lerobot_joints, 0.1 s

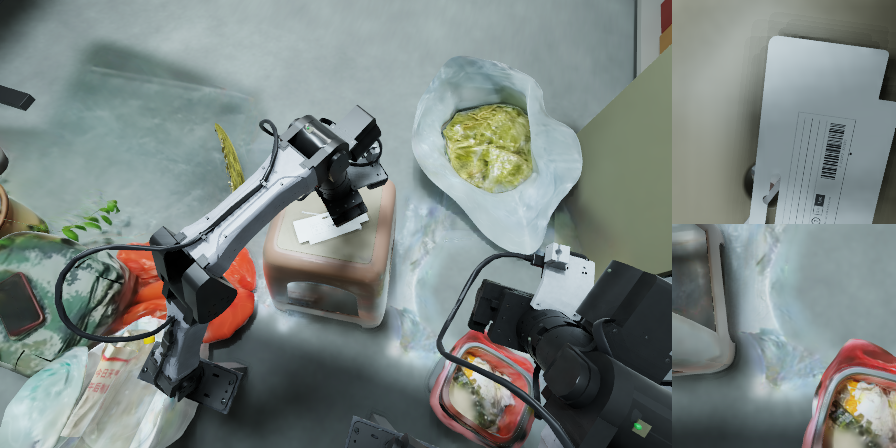R joints -14 77 100 -84 -6 -13, 277 -273 711, 48 0 -88, 1 -100 0, 94. L joints -25 126 129 -81 2 20, 422 30 565, 17 -11 -98, -71 -71 -4, 80. Camera 127 -57 1199, 36 12 -93, 32 -95 0
{"right_j1.pos": -13.7, "right_j2.pos": 77.3, "right_j3.pos": 99.8, "right_j4.pos": -84.2, "right_j5.pos": -6.5, "right_j6.pos": -12.9, "right_grip.pos": 100, "left_j1.pos": -24.9, "left_j2.pos": 126.3, "left_j3.pos": 129.5, "left_j4.pos": -81.4, "left_j5.pos": 1.8, "left_j6.pos": 19.8, "left_grip.pos": 85}

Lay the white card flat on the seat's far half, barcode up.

{"right_j1.pos": -13.7, "right_j2.pos": 77.3, "right_j3.pos": 99.8, "right_j4.pos": -84.2, "right_j5.pos": -6.5, "right_j6.pos": -12.9, "right_grip.pos": 100, "left_j1.pos": -26.3, "left_j2.pos": 131.8, "left_j3.pos": 137.9, "left_j4.pos": -84.0, "left_j5.pos": 3.4, "left_j6.pos": 22.7, "left_grip.pos": 84}
